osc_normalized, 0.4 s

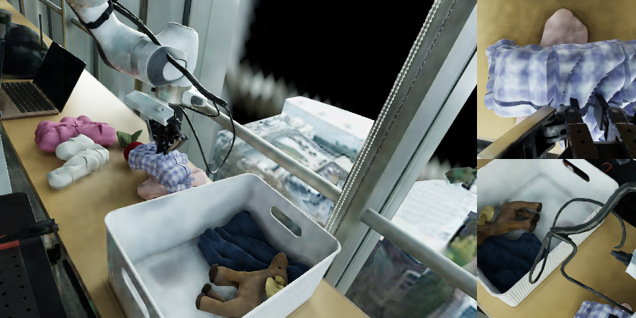R 645 261 107, -2 2 -100, -35 94 3, 20. Camera 293 -411 554, 61 63 -48, 78 -58 22

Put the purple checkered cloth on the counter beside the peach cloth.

[-0.002, 0.002, 0.006, 0.006, 0.006, -0.010, -0.82]
